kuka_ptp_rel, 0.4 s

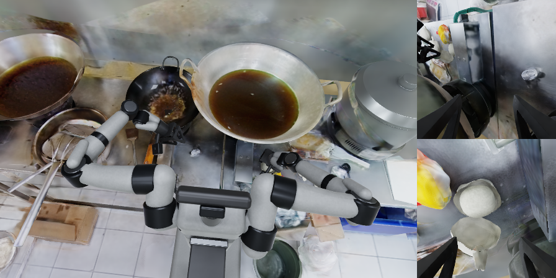R joints -42 90 -66 -131 -57 -11 -44, 350 -265 120, 33 -3 -94, 44 89 13, 62. L joints -42 79 -35 -115 -35 -73 -24, 336 162 275, -7 -63 -77, 10 76 -64, 52. Camera -177 2 1185, 51 3 -86, 9 -100 1

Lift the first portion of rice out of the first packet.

R: PTP_REL {A1 3.35, A2 -3.07, A3 -2.48, A4 -0.20, A5 -10.77, A6 7.46, A7 -4.49}
R: GRIP(63.0)
L: PTP_REL {A1 -2.77, A2 -10.16, A3 -6.89, A4 6.48, A5 5.90, A6 -2.29, A7 -7.45}
L: GRIP(52.4)
